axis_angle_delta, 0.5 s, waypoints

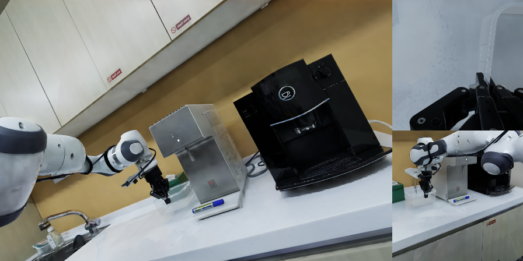R 740 242 79, 8 0 -100, 100 0 8, 5. Camera 35 -305 273, 93 36 3, 34 -83 -45

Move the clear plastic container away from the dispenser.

position: 0.1 0.0 -2.0; rotation: -0.13 0.96 0.23 2.0; gripper: 0.0
